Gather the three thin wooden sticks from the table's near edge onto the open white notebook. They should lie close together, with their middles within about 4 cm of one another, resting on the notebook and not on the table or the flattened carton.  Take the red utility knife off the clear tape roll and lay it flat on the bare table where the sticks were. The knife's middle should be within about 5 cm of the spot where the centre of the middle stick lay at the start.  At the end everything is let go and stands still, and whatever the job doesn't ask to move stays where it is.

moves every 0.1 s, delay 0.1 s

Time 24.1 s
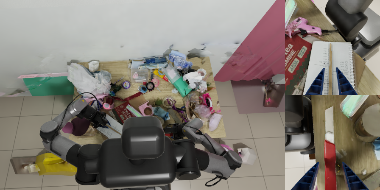C569 R547830299470595501502500600045e603740247 L433818311561572467451501413020e378728283

R505486500
R504491499
R505490499
R505487499
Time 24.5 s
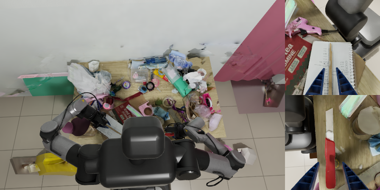C569 R548825299470595501502500600045e605736247 L433818311561572467451501413020e378728283

R504491500
R502497500
hold
hold
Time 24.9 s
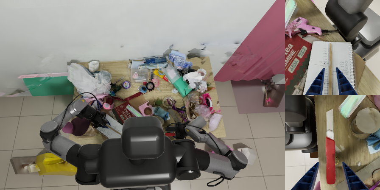C569 R549822299470595501502500600045e606734247 L433818311561572467451501413020e378728283

hold
hold
hold
hold
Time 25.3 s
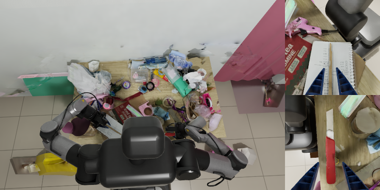C569 R549822299470595501502500600045e606734247 L433818311561572467451501413020e378728283

hold
hold
hold
hold
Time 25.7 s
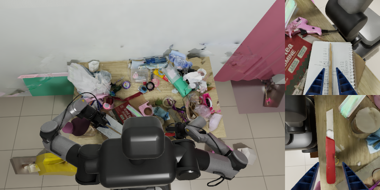C569 R549822299470595501502500600045e606734247 L433818311561572467451501413020e378728283

hold
hold
hold
hold
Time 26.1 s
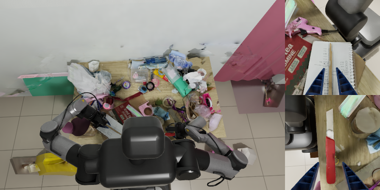C569 R549822299470595501502500600045e606734247 L433818311561572467451501413020e378728283

done
